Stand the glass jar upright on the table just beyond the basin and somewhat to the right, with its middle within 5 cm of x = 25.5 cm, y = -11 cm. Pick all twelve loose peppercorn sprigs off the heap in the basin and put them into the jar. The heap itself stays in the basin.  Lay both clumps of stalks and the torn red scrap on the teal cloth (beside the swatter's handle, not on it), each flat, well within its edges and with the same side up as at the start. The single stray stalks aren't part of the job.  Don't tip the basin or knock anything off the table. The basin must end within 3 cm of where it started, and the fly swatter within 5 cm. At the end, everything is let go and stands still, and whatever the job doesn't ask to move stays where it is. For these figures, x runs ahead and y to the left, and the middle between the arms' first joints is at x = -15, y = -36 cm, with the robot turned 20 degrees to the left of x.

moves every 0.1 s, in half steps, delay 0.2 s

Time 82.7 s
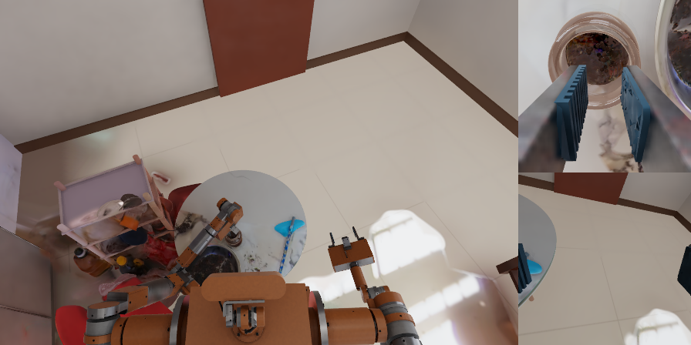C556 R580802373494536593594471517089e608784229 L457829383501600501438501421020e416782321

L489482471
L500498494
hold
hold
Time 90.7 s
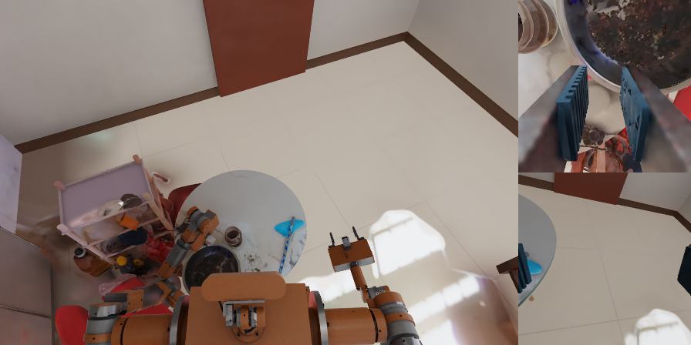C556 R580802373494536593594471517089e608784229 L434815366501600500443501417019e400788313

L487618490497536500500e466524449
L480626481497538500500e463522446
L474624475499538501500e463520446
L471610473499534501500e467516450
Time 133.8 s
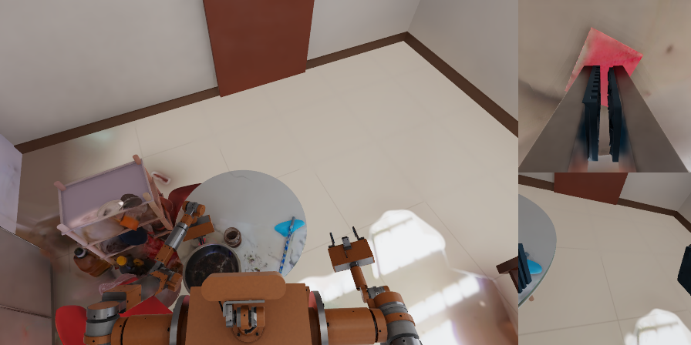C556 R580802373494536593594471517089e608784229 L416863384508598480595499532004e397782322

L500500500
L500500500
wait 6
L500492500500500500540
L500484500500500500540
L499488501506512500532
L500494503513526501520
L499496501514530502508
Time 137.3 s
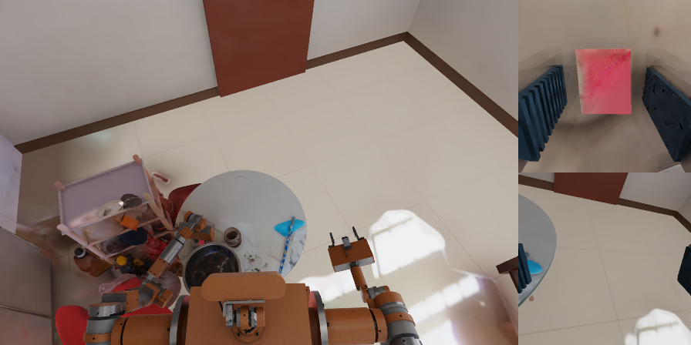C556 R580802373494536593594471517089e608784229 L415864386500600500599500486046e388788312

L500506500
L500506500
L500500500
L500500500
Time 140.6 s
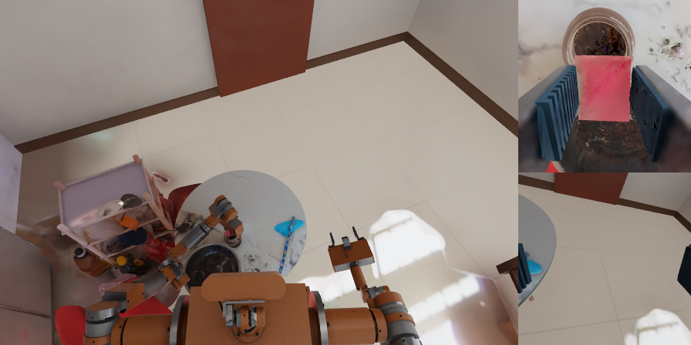C556 R580802373494536593594471517089e608784229 L456822383501600500576499435030e408777329

L514504500e509496503
L554518498499504499500e524488509
L593534495499510499500e543478519
L619542488499514499500e559468522
L623546484497514500500e569462524
L613546485500510503500e571458521
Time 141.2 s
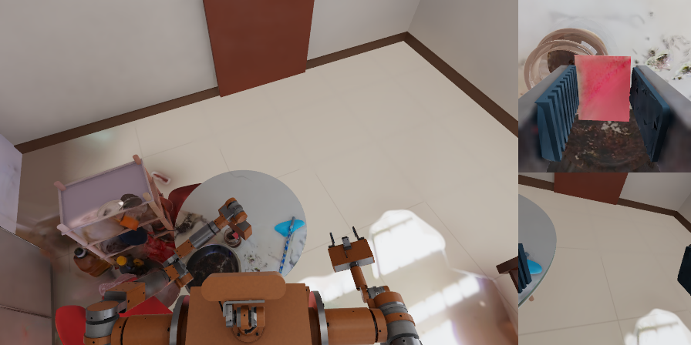C556 R580802373494536593594471517089e608784229 L469829381501600498573498431030e413774330

L593540489503508503500e563460518
L565530493503506503500e547468511
L535516498e530480506
L514504500e510492501
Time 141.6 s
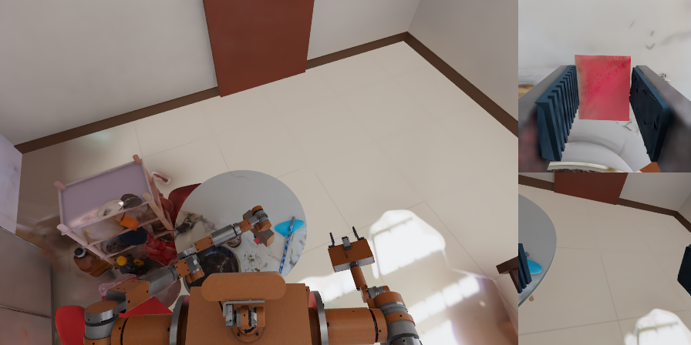C556 R580802373494536593594471517089e608784229 L492838378500600499567499426030e427767335

hold
hold
hold
hold
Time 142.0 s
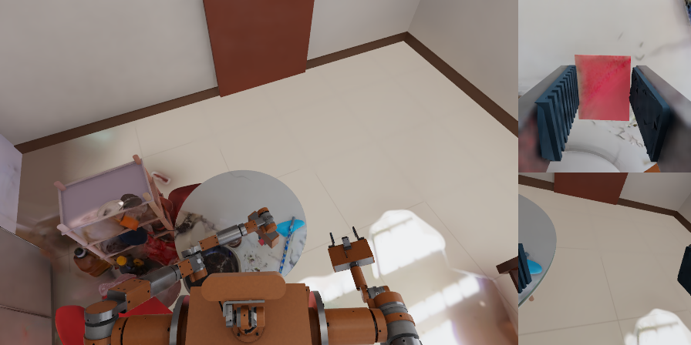C556 R580802373494536593594471517089e608784229 L495839378499600499567500426030e431764335

L504514496e500500500
L514552488499504499500e507492504
L514586485e517482508
L497596497e521476509
L486582509501498501500e519470515
L485550510501496501500e509466525
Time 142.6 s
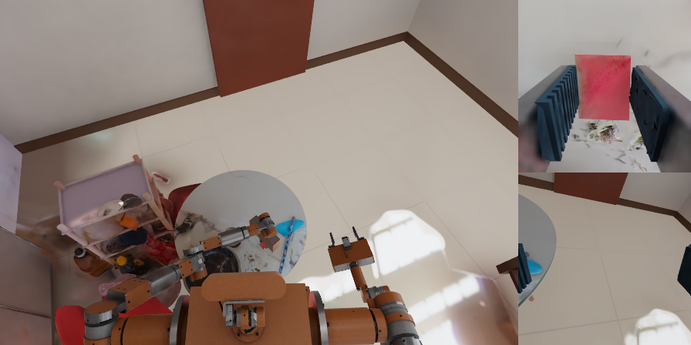C556 R580802373494536593594471517089e608784229 L497852378500600499566499425030e432763335

L492518506e499466530
Le495466531
Le494468530
Le492468531
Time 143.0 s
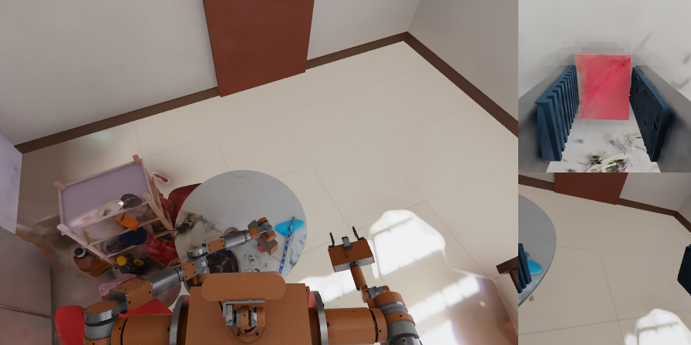C556 R580802373494536593594471517089e608784229 L494862378499600499568500426030e436763333

Le492468531
L500504500
L500508500
L500510500
L501506499e514512480
L501506499e513516477
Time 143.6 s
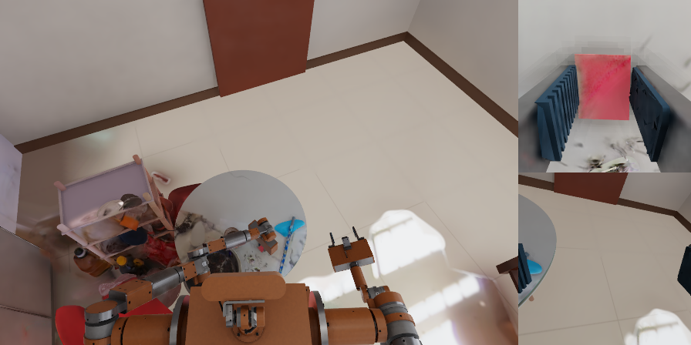C556 R580802373494536593594471517089e608784229 L495863378499600499568500426030e436763333

L504510493
L501504496
hold
hold
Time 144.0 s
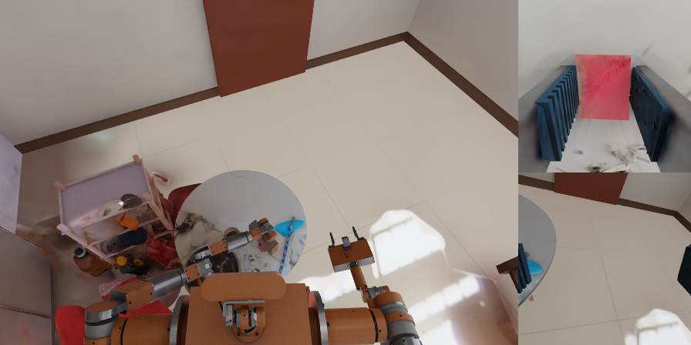C556 R580802373494536593594471517089e608784229 L495864379499600500567501426030e439764330

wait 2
L500500500500500500514
L499500501500500500512
L500500500500500500506
hold
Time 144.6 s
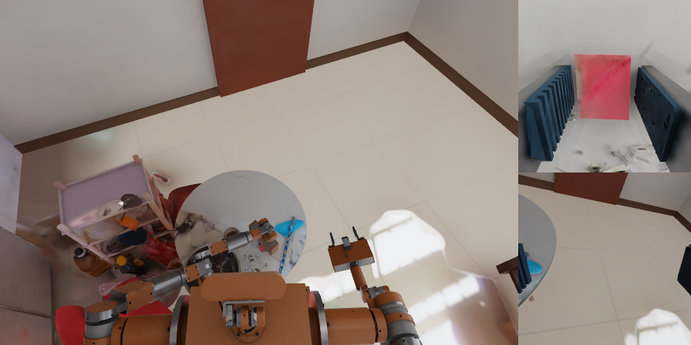C556 R580802373494536593594471517089e608784229 L495864379499600500567500426040e439764330

hold
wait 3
L500456500
L500412500e476526488
L482408502501498499500e467536483
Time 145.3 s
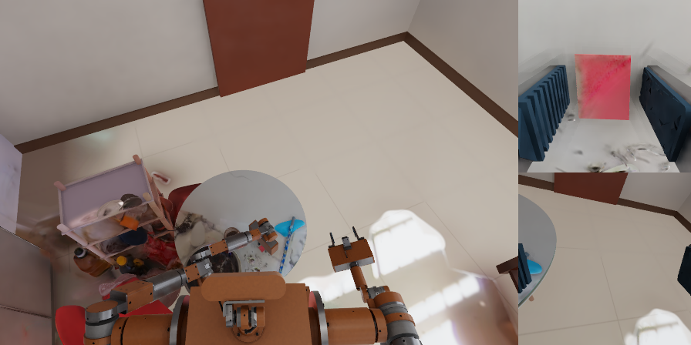C556 R580802373494536593594471517089e608784229 L496862378500600500567500426043e438765330

L466414495500496497500
L438432496499494499500
L416448495500492500500
L414450495501492499500e441540478
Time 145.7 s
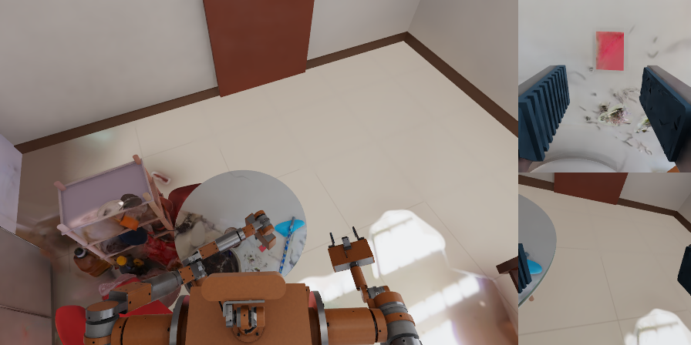C556 R580802373494536593594471517089e608784229 L490842378500600500568500426043e429771328

L414450495501492499500e448534476
L415452491500492500500
L412450494500494500500
L414450495500494500500
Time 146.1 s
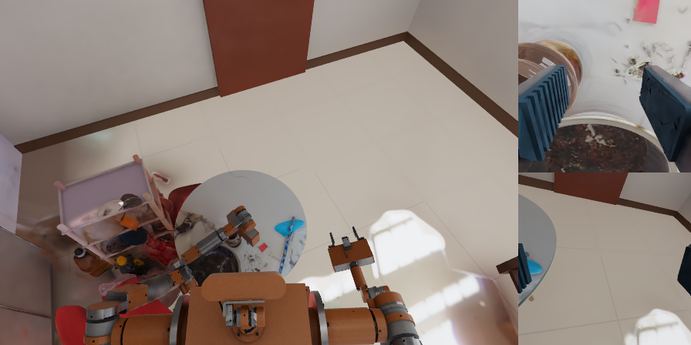C556 R580802373494536593594471517089e608784229 L472830377500600501572500431043e416778326

L414448495500492500500
L412448494500492500500
L411448495500492500500
L414448495501492499500
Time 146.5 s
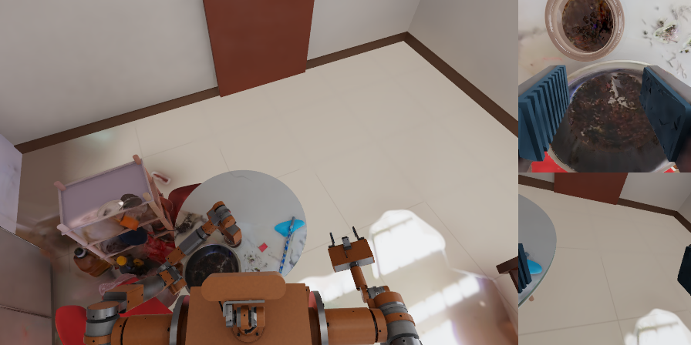C556 R580802373494536593594471517089e608784229 L452819375500600500575500434043e404780325

L414448495503492500500
L414448495501492501500
L414448495500492500500
L452470499
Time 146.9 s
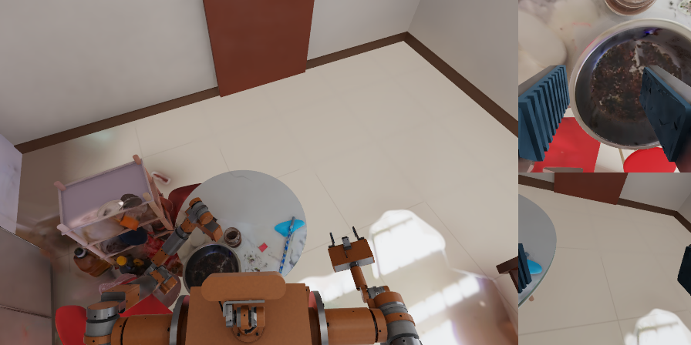C556 R580802373494536593594471517089e608784229 L433808373500600500579500439043e393781325

L490494502
hold
hold
hold
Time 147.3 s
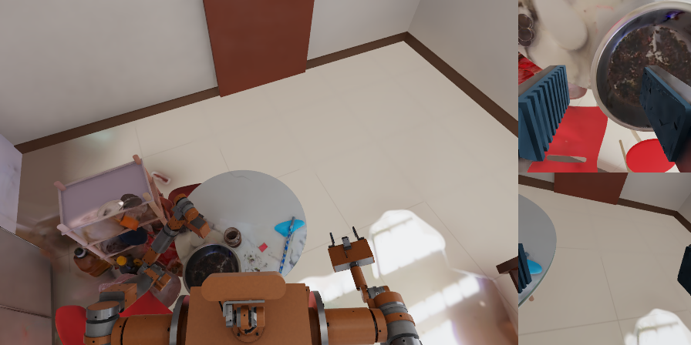C556 R580802373494536593594471517089e607784229 L423803373499600500582501442043e387779326

R499508501499502501500e496504504
R496528507492506506500e485512513
R490552513485510513500e468524528
R481572520478516520500e453534541
R470590523471522525500e438540557
R454596525467524526500e427542569
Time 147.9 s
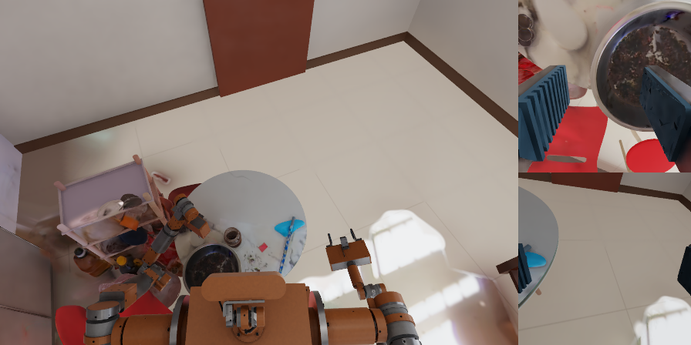C556 R578811375497544590597480514089e603788233 L423803373499600500582501442043e387779326

R437596523465526528500e420540579
R421586519464530529500e413534586
R407574517463530528500e408526595
R396558514464530524500e405516597
